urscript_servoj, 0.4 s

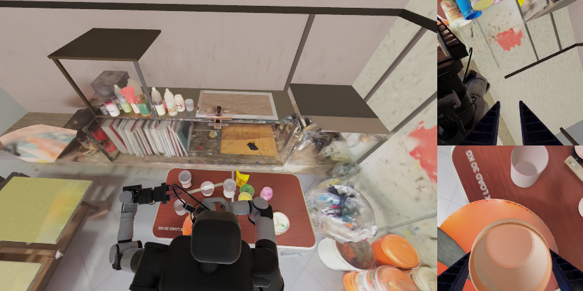R joints -74 -22 64 -116 -57 87 -56, 263 112 246, 15 38 -91, 93 -36 0, 90. L joints -11 45 20 -92 126 87 4, 362 212 406, 27 -95 -14, 91 21 35, 26. Camera -43 -34 1349, 63 3 -77, 5 -100 1
servoj([-1.2928, -0.3859, 1.1102, -2.0288, -0.9924, 1.5113, -0.9745]) # right
rq_move(34) # right
servoj([-0.1921, 0.7882, 0.3559, -1.6048, 2.1972, 1.5121, 0.0695]) # left
rq_move(191) # left

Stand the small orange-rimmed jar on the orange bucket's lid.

servoj([-1.2991, -0.3926, 1.0944, -2.0481, -1.0079, 1.5291, -0.9667]) # right
rq_move(0) # right
rq_move(190) # left
